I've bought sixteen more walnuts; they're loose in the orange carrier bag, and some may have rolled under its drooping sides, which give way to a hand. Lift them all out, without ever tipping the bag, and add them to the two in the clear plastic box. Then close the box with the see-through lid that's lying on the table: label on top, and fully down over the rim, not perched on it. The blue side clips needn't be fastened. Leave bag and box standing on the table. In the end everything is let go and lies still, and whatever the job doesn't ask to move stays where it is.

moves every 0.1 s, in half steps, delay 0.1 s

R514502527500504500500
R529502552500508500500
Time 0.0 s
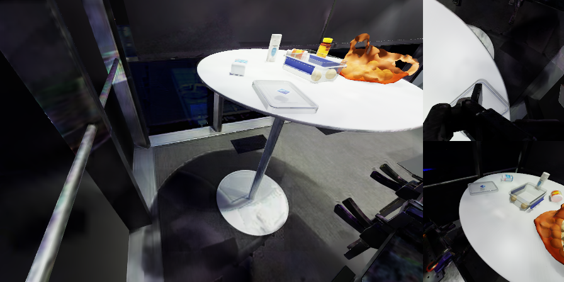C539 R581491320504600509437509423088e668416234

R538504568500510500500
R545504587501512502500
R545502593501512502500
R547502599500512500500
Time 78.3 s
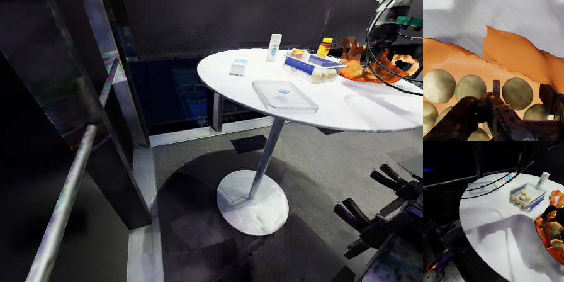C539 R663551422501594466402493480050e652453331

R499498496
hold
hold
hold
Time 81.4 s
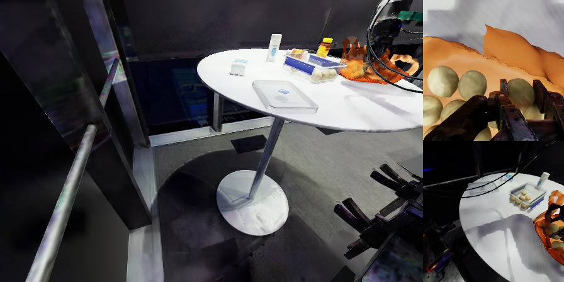C539 R663546424502594467402494479034e652453331

R491356550520518498490
R480354547525526499490
R453362540527532501490
R427368535528536503490
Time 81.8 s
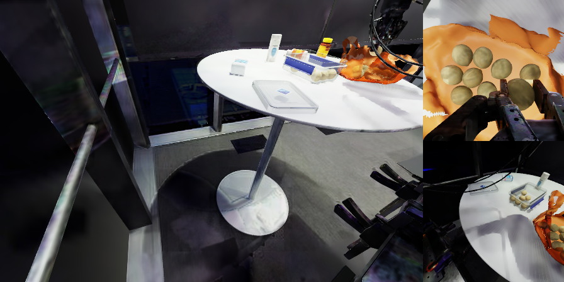C539 R663527433502597478401499484034e652451330

R408400526522534504490
R398430521518532505490
R399454516514532506490
R399476512510532506490
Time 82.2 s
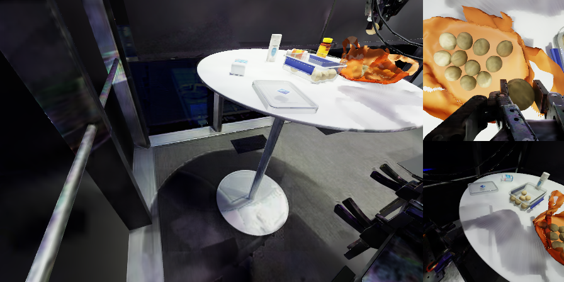C539 R651512439501599489400500497034e648446327

R400484507508532506490
R400488505508530506490
R428488502506524507490
R428490502506524507490
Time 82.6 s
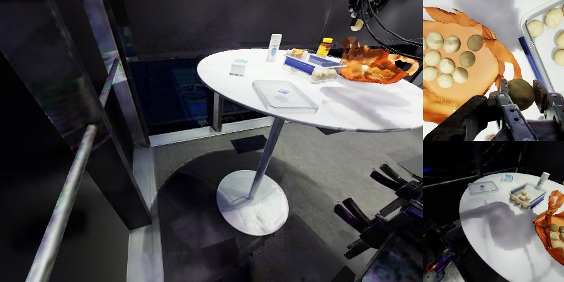C539 R636510441500600493400500509034e644446326

R423492501506526507490
R411492502508528506490
R429494499505522505490
R425502498505522505490
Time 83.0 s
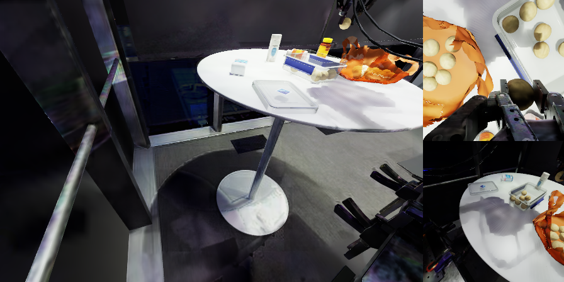C539 R625510443499600497402500519034e640446326

R423512501505524505490
R418520502505526505490
R419544502503526503490
R426562502501524502490
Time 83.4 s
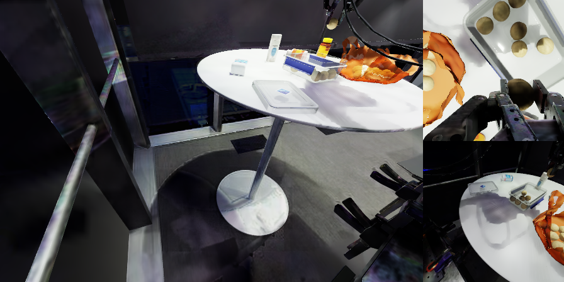C539 R614511443499600500404499527034e635447325

R437576503500524500490
R459586503500520500490
R476592503500518500490
R489588499499514502490
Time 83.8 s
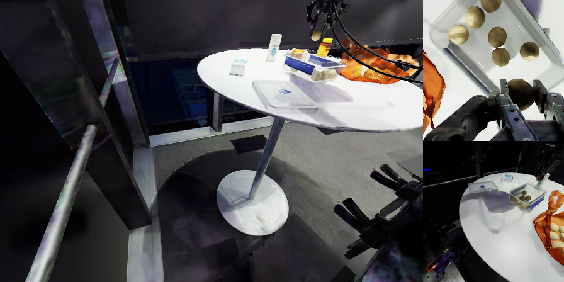C539 R604522444501600501406500534034e631451327

R497566497499512502490
R500554494499510502490
R498542492499510504490
R498538492499508504490
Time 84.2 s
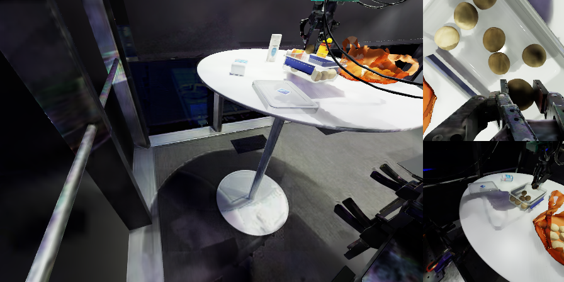C539 R604534445502600500407502537034e630454328

R497534490499508504490
R495530491499508504490
R495526491499508504490
R493522491499508504490
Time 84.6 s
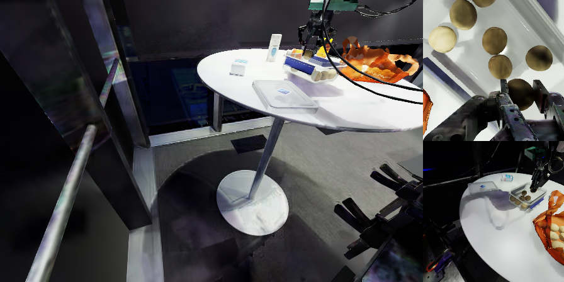C539 R604539445502600500407502537034e629455329

R493520491500508506490
R493520491500508506490
R495520491500508506490
R495514489500506506490
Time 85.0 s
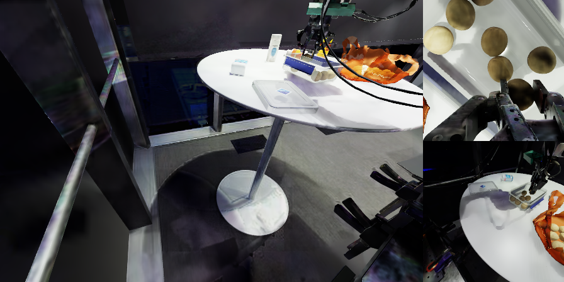C539 R604542445502600500407502537034e629456329

R493508490500506506490
R493502490500506506490
R493500490500506506490
R492500488500506506490
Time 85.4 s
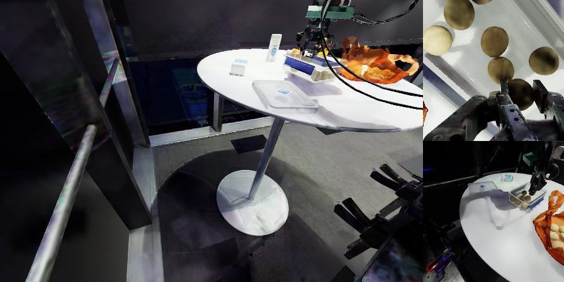C539 R604544445502600501407502537034e629456329

R492500488499506504490
R494498487499506504490
R497494488499506502490
R499490490
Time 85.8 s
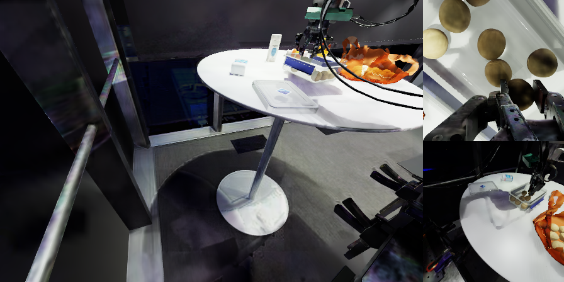C539 R603545445501600501408500539034e629456329

R500490492
R501494496
hold
hold
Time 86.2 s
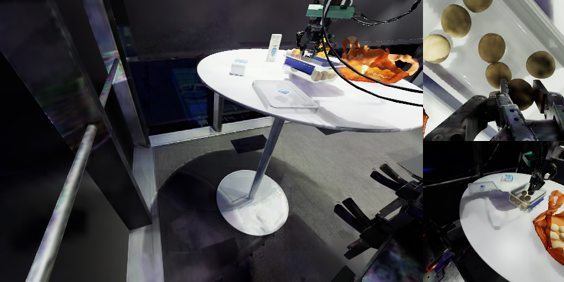C539 R603543444500600501408500540034e629454328

hold
hold
hold
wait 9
R499502504500498500523
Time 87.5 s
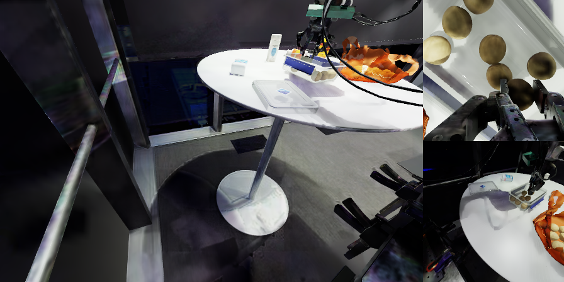C539 R603543443500600500408500540034e629454328

R499502504500498500523
R499502504500498500523
R501500502500498500516
R501500502500498500507
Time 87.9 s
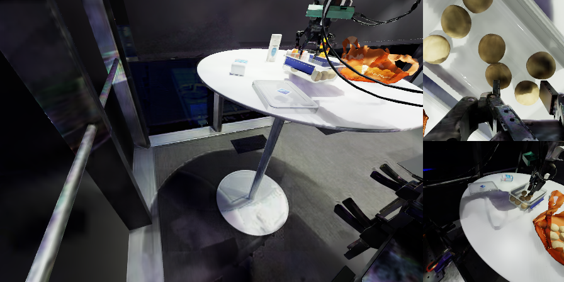C539 R603544444500600500408500540054e629454328

hold
hold
hold
hold
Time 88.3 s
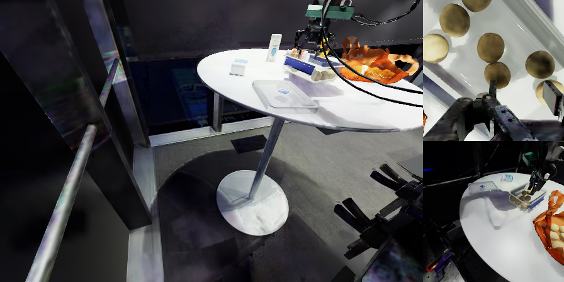C539 R603544444500600501408500540057e629455328

hold
hold
hold
R501460498
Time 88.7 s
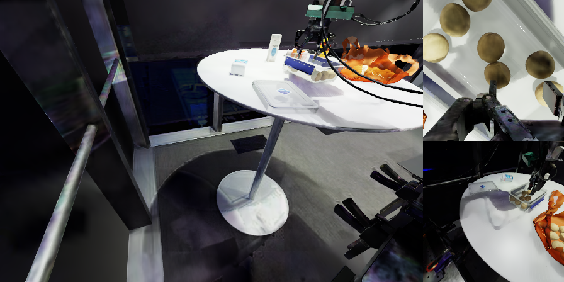C539 R603544444500600501408500540057e629455328

R501418498
R505376496499504502500
R510346493497508505500
R536342488498512509500
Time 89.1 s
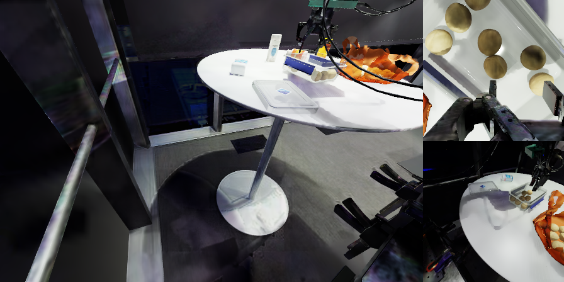C539 R603534445500600501408499539057e630453328

R559350488499518513500
R577392485497520513500
R587430484494520514500
R590458481491518513500
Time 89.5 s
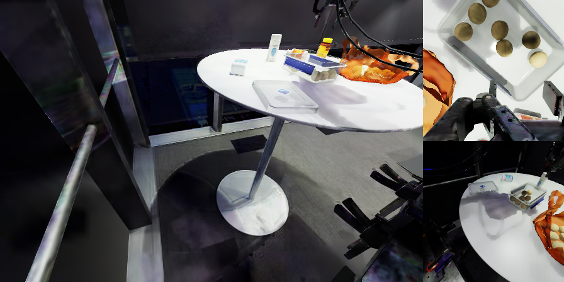C539 R612513446496600502411495544057e635448326

R561480481493512510500
R559488481492510508500
R563492480490510509500
R575492479491512511500
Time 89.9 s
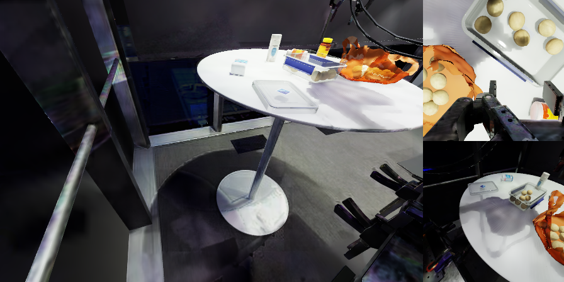C539 R624510445492600500414493551057e641446326

R562490483493510510500
R567490485494510510500
R570490482494512510500
R578490482495512512500
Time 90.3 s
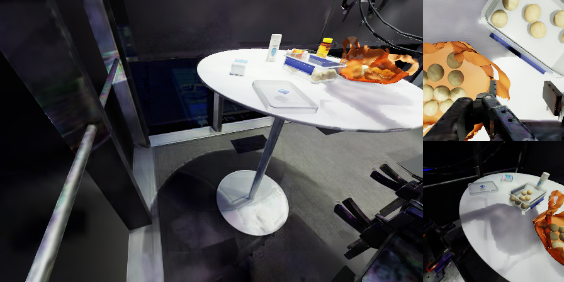C539 R635510445489599497417492555057e645446327

R560490483494510510500
R563494480494510510500
R567500479494512510500
R575504479493512510500
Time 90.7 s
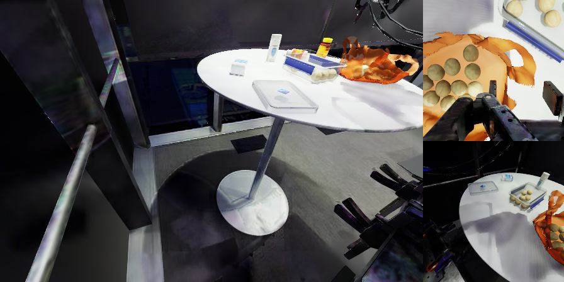C539 R647510444485599496420490559057e650446327

R557504482494510510500
R552526477490510509500
R544548473486510510500
R543564469484512511500
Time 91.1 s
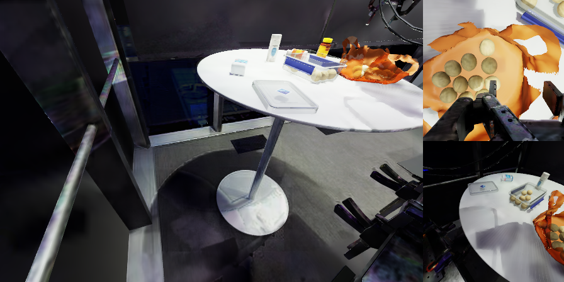C539 R657512442482598494424490564057e655447327

R528582465480512512500
R510588462478512510500
R493592460476512511500
R486566471481510507500
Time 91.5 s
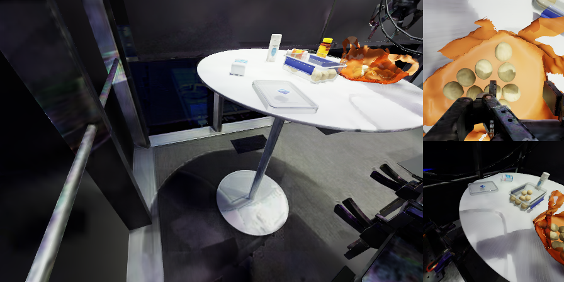C539 R663523438477596486427493568057e658451329

R477564471481510507500
R471564471481510505500
R466566468479512506500
R470556475483510505500
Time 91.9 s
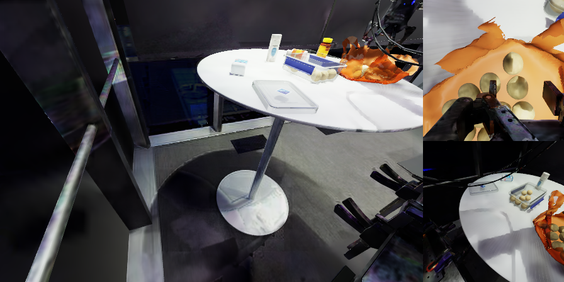C539 R661535433475594478428497569057e658455332

R469552478487510504500
R472544481490510503500
R472536483492510502500
R475532484494508500500
